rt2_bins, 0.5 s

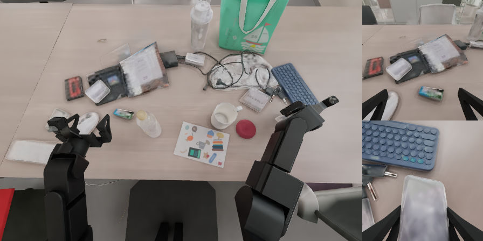R 489 -516 73, 28 -49 -82, -86 -51 1, 59. L 444 234 180, 94 0 -35, 0 -100 1, 99. Camera 304 -64 625, 29 1 -96, 1 -100 -1

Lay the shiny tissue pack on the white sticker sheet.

0 85 166 129 125 126 165 121 128 128 128 128 128 128 2
